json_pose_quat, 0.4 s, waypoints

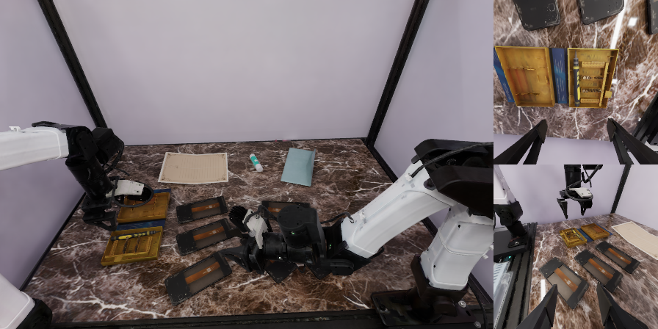R 148 13 123, 39 87 -31, 91 -41 0, 52. L 277 312 111, 1 -4 -100, -100 -5 -1, 80. Camera -183 1 622, 77 -7 -63, -10 -99 -1
{"right": {"position": [0.148, 0.013, 0.123], "rotation": [0.320, -0.680, -0.439, -0.493], "gripper": 0.052}, "left": {"position": [0.277, 0.312, 0.111], "rotation": [0.013, 0.723, -0.691, 0.019], "gripper": 0.080}}

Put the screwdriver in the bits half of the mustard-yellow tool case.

{"done": true}
